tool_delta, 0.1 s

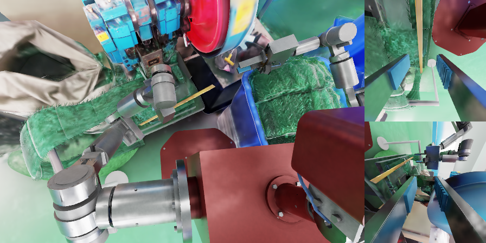R 249 548 348, -94 21 -27, -20 -98 -6, 29. L -69 687 209, -12 99 -6, 50 1 -86, 44. Camera 804, 5 97 25, 100 -5 0

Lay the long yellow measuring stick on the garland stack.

done
